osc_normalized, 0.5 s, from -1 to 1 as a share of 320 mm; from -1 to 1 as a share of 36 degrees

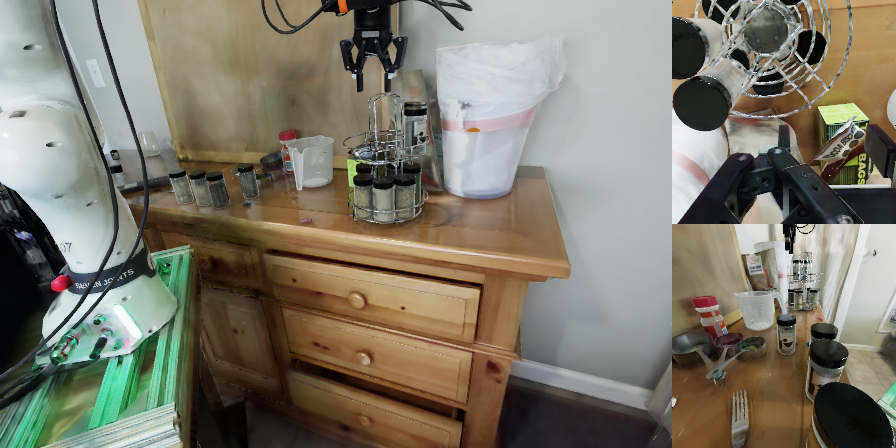R 560 126 267, 0 6 -100, -69 72 5, 59. Camera 227 -597 354, 26 85 -46, 94 -33 -9

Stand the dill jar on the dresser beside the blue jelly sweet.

[0.073, -0.173, 0.035, -0.028, -0.001, -0.178, -0.33]
